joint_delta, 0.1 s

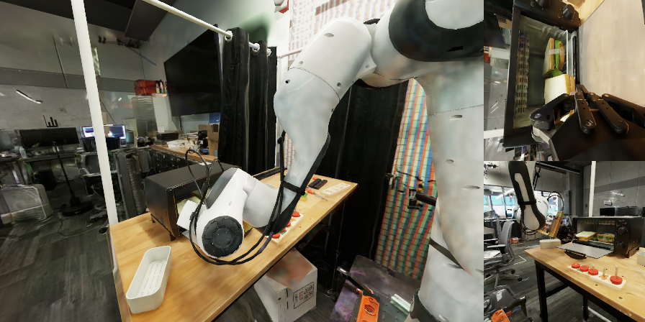R joints 3 13 30 -134 -104 123 38, 578 187 86, 82 -40 -41, -46 -3 -89, 0. Camera 91 458 421, 72 -65 -24, -68 -73 -4

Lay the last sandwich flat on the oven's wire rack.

R496524495527491500491500
